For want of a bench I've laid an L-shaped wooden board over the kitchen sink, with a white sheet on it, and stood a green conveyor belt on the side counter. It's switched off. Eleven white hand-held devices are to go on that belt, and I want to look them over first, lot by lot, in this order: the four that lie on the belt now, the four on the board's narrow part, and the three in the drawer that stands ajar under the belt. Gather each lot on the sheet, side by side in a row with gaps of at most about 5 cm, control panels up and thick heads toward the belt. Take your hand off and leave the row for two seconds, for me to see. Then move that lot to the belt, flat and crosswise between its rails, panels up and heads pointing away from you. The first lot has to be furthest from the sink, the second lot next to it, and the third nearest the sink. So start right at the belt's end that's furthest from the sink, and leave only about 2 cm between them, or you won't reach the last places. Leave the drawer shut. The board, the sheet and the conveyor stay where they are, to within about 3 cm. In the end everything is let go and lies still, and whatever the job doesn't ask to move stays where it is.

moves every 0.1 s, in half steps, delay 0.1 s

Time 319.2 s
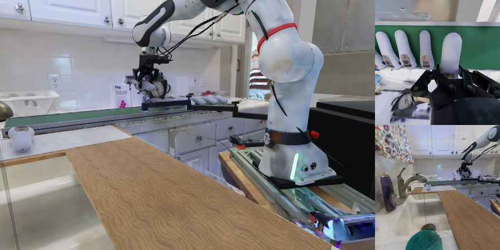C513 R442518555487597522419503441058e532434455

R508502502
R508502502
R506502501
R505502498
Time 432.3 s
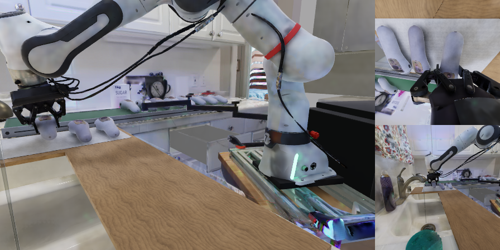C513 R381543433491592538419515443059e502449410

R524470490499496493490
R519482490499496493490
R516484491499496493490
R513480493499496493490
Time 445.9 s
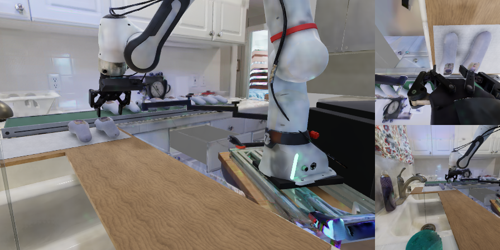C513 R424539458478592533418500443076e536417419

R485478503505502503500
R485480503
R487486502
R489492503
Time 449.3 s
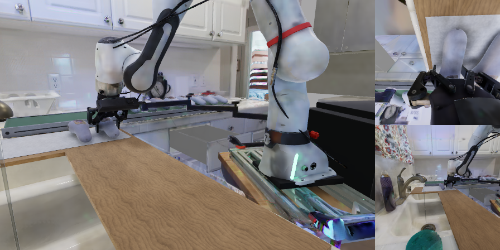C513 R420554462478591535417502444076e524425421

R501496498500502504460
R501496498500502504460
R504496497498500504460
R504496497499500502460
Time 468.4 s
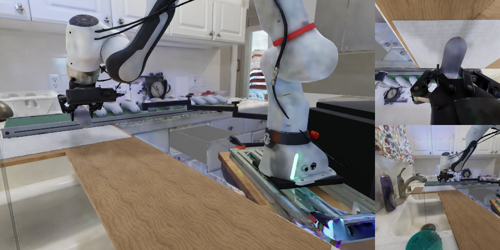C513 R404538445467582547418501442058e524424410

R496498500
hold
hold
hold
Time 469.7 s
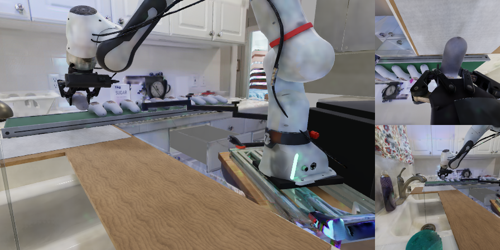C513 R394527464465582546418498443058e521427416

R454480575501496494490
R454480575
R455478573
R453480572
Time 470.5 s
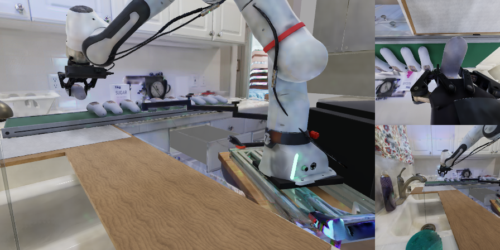C513 R383521486466582546418498442058e514435425

R448534570
R451554560
R453566552
R457576540
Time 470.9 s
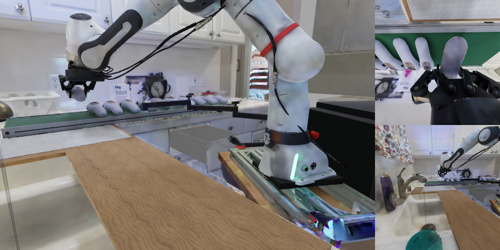C513 R377525497466582546418499442058e508444430

R458582534
R463574525
R466562520
R472544514
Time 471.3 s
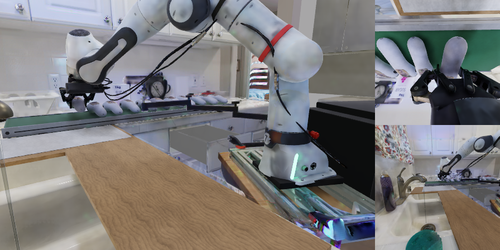C513 R373539503468583546418500443058e502455434

R476528510
R480512503
R485500498
R489496496
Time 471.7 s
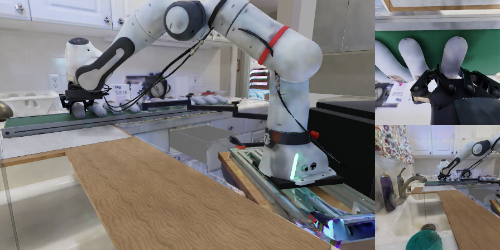C513 R371543504468582546418500443058e500460436

R491494495
R493496496500494500519
R494498494500494500519
R496500495500496500519
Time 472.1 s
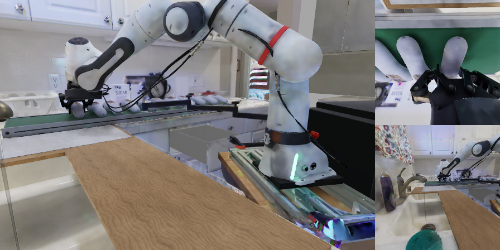C513 R370542504467582546418500442061e500461436

R497502496500498500511
R502508496
R502510496
R504508497
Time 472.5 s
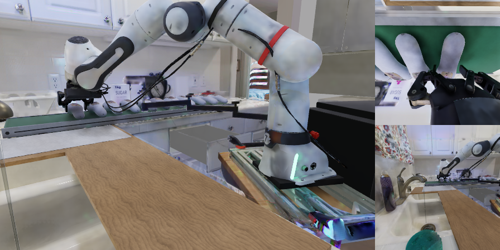C513 R370541504466582546419500441076e500461436

R503506499
R503504499
hold
hold
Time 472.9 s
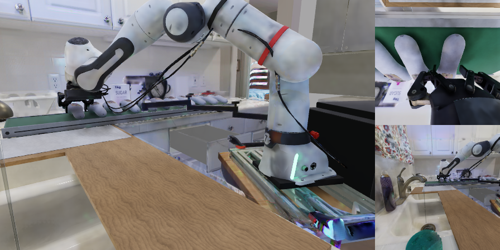C513 R370542504466582546419500441076e500461436

hold
R506486497
R509474491
R518442480
R528412470
R537388458
R547376453
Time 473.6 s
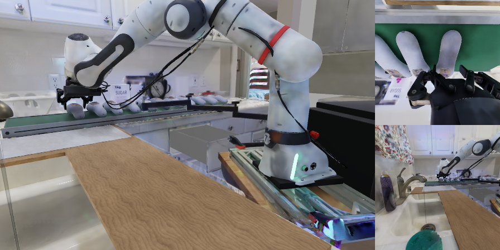C513 R369534502463581546420498440076e502456435

R556378449499502493500
R562382450499502490500
R556420460499502490500
R547454473499502490500
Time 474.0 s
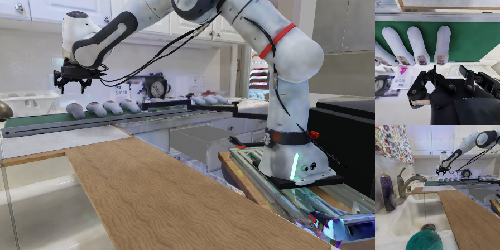C513 R372517496463581546420497440076e507446431

R538486485500502491500
R532502492500502491500
R526506494499502493500
R522500494501502494500
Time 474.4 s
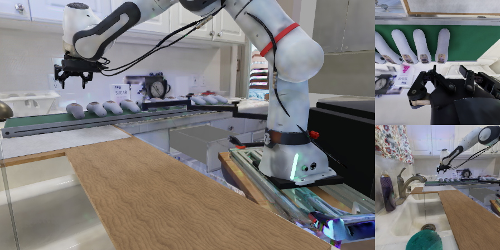C513 R375516495464582545420498440076e509442430

R518492496
R514488496
R510490499
R506494501
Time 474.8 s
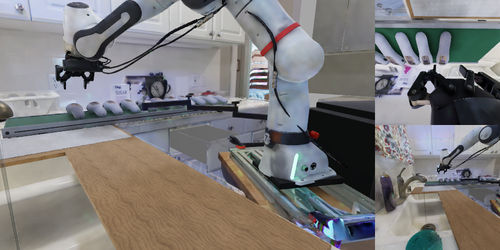C513 R376515494466582545419499441076e510441430

hold
R498504504
R497504505
R495502504
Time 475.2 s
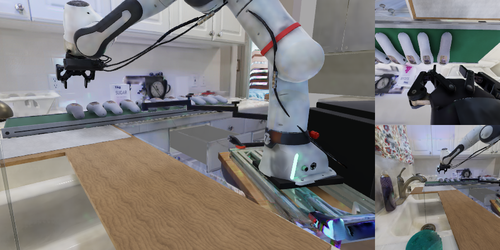C513 R378515494467582546420500440076e511440429

R495502504
R494500503
R495502502
R495502502
R493502501
R502502513499502502500e498504504
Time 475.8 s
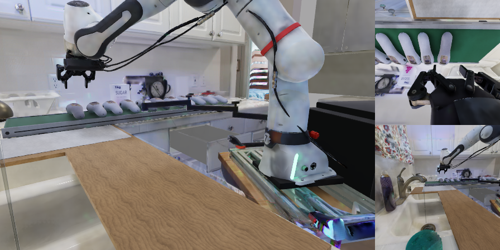C513 R378515494467582546419500441076e511440429

R527508542494508499500e506500515
R564516588489518496500e517492532
R614526636478530495500e531484551
R668534675467540493500e549474568
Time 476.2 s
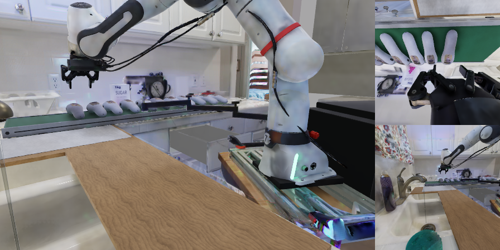C513 R384516504471584546415500448076e513439433

R719536696460546494500e569462577
R673522634467532493500e560464556
R699520623462534498500e576456553
R731522607453542502500e588450551
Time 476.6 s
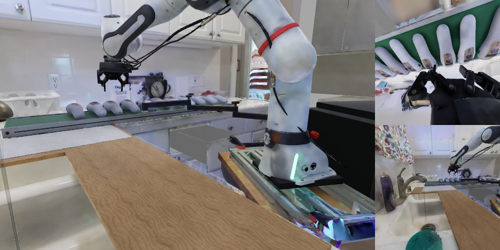C513 R413522535484591539405496470076e520437444

R783528608442552507500e611442555
R722516574455536507500e592452540
R741512564454540513500e604448535
R749510537450544520500e613446523
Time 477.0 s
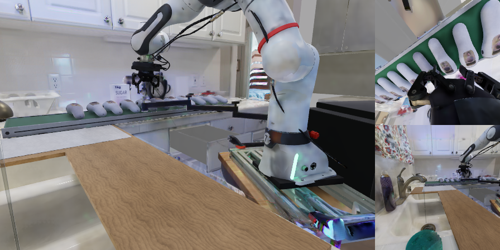C513 R447526553491597524400492495076e531432451

R777510520442552530500e628444516
R707500505459538525500e604454507
R709490494462540532500e608452495
R697484474463542539500e608452482
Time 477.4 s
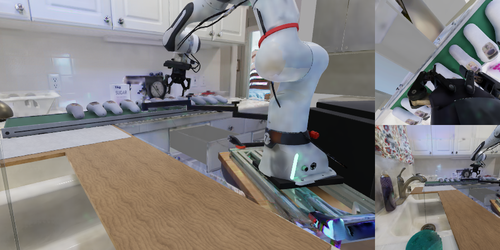C513 R487529563485599504404485524076e546427456

R705480460462548548500e613452473
R714470460467550552500e614452463
R700462457475550554500e607454454
R667456453483546552500e592458445
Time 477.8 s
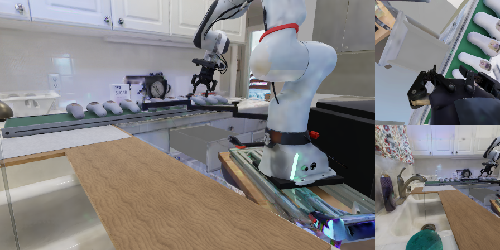C513 R520529561466594493419474552076e560422456

R626454453489540549500e572462444
R590454456495532543500e555468446
R559458464500524534500e538474452
R529466473503516524500e524480461
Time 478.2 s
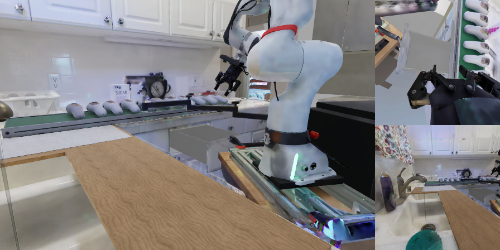C513 R544525557446584496440464571076e572418451

R503474481505508516500e512486470
R487478486505502512500
R482480492504500509500
R482482495505498507500
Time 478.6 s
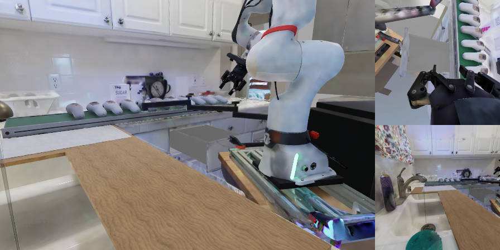C513 R548523555441581499446462575076e574417448

R488482498505500507500
R490482497505500507500
R495484497505500507500
R497490496
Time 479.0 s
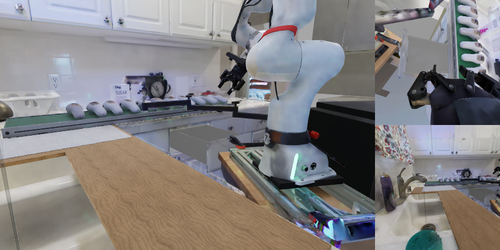C513 R547522555439579499447460574076e574416448

R499494497
hold
hold
hold
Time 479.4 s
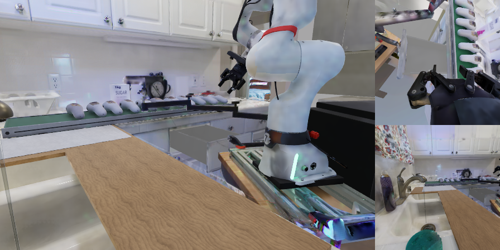C513 R546521554438578501447458574076e575416446

R514522483498500499468
R528540465498500499468
R541554450500500500472
R550562443501500498482
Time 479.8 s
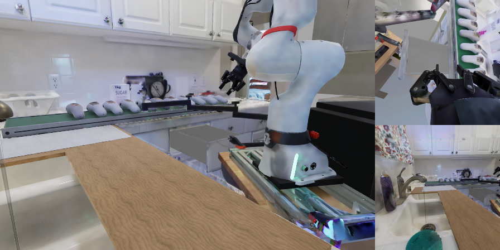C513 R548524551437578499447458574057e575416446

R554564443504502497492
R553562445
R551560444
R551560444
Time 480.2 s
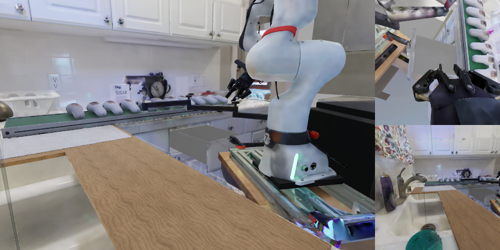C513 R555534541437577498447458574044e577415445

R551558444
R553560445
R553560445
R554560448
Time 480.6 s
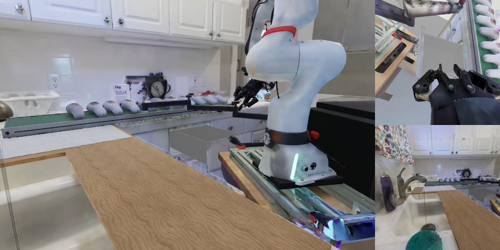C513 R562543531437577499447458574044e578415444

R554562448
R556562449
R555564450
R557568451
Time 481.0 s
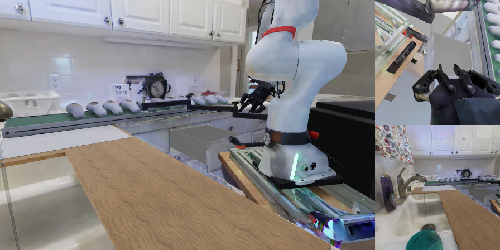C513 R568550523436577499447457573044e580415444

R557572451
R555572455
R544558470
R540552477
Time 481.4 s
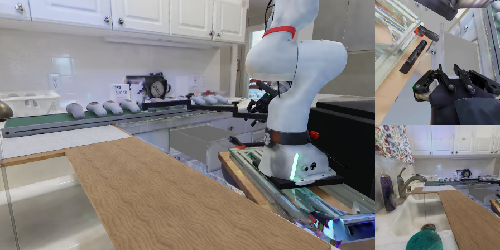C513 R575559513436577500448457573044e582416445

R536546484
R535542485
R535540487
R533536491
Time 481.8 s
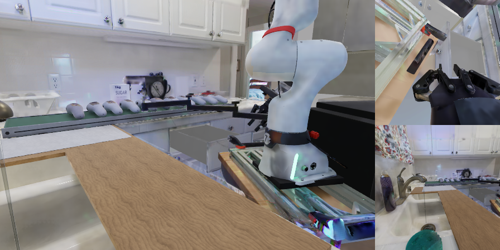C513 R577563510436577500448457573044e584417447

R531534494
R530532496
R527530497
R528530495
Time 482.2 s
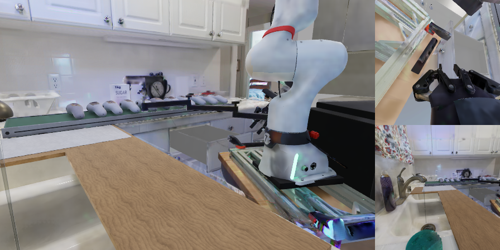C513 R579566507436577500448456573044e585418448

R527530497
R525526500
R523522504
R519518506
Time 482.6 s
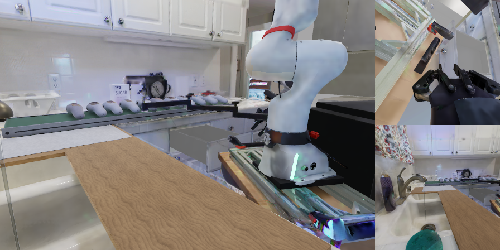C513 R580567506436577500448456573044e585418449

R519518506
R517514507
R511512506
R505506507
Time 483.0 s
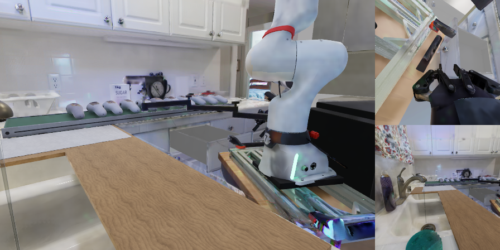C513 R582569506438578501447457574044e586419449

R501504507
R499500506
R498500504
hold
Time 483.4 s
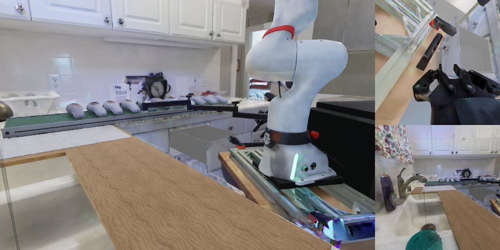C513 R583570507438579501447458573044e586419451

hold
R492526498
R486554497
R475576504
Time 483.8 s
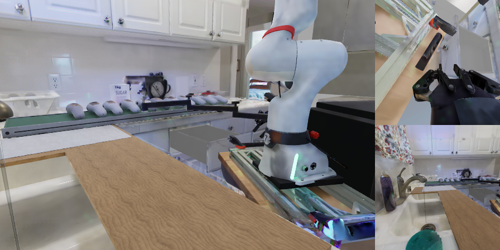C513 R582571507438579502448457574044e586421453

R466588511
R466572520
R471550527
R477528533
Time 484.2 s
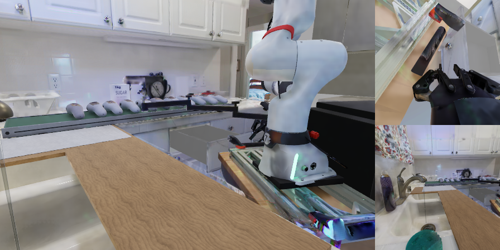C513 R578582508438579500447458574044e586425460

R481512535
R473506545
R465506551
R451508564503502504500
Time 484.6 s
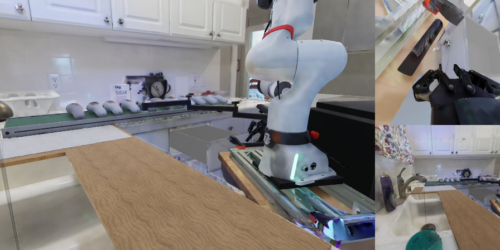C513 R575584513438579500446457573044e586428464

R439510583505502507500
R431512592509502509500
R428516597510502510500
R428518597512502511500
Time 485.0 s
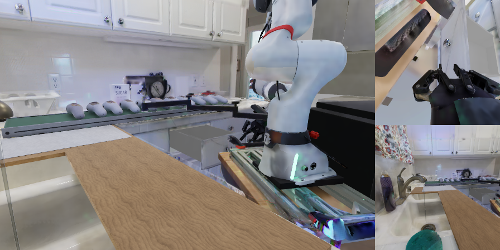C513 R569585521436577503448454572044e585431467

R431518597514500512500
R432520595514500512500
R433520593514500512500
R433520593515500510500
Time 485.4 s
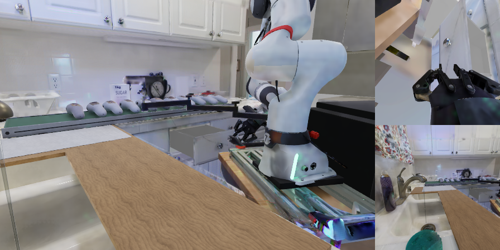C513 R560586534433573508450447569044e584436472

R432518595515500510500
R430516598515500510500
R432514599515500510500
R431514601517500511500
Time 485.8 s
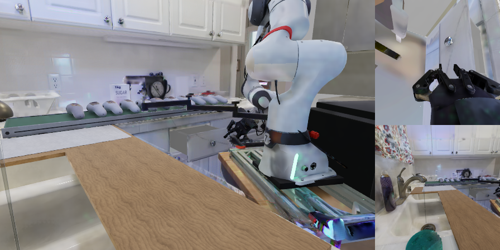C513 R551589546429569513453440565044e584443478

R431514601516500513500
R432514599516500513500
R432514599516502513500
R431512601516502513500
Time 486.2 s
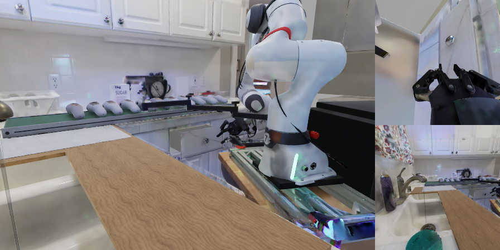C513 R542591558426565517456434561044e583450482

R432510599517502511500
R448506578513500509500
R453506572510502508500
R459504566506502506500
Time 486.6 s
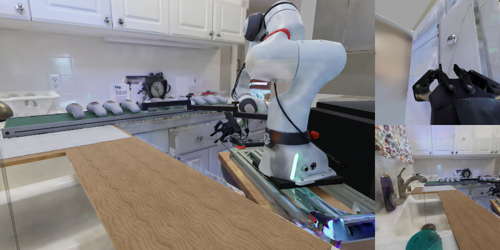C513 R535594567423561520459429557044e582457486

R462500561
R464498558
R467496552
R469496547
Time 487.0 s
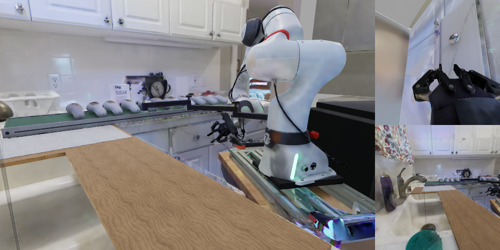C513 R531595573423560521459427555044e580461488

R476494539
R478494536
R480494532
R483494532
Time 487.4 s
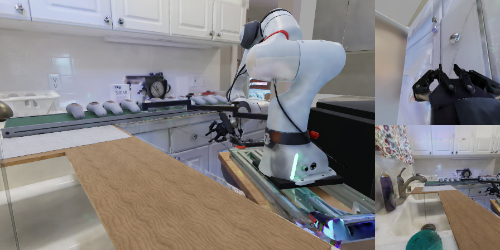C513 R529595576422559522459427555044e579464489

R483494532
R482494529
R486494526
R488492521
